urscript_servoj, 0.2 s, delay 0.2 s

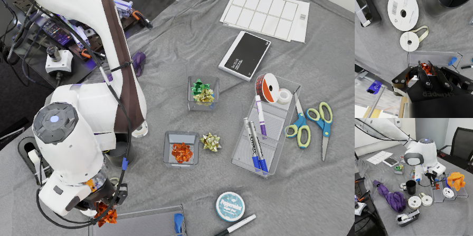R joints -24 47 -15 -88 16 146 -7, 609 -448 114, 16 -13 -98, 64 76 0, 27. Camera 832 -431 847, -31 34 -89, 75 66 0
servoj([-0.4153, 0.8144, -0.2538, -1.5441, 0.2830, 2.5396, -0.1215])
rq_move(176)

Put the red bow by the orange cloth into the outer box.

servoj([-0.3980, 0.7755, -0.2548, -1.5823, 0.2743, 2.5397, -0.1264])
rq_move(255)
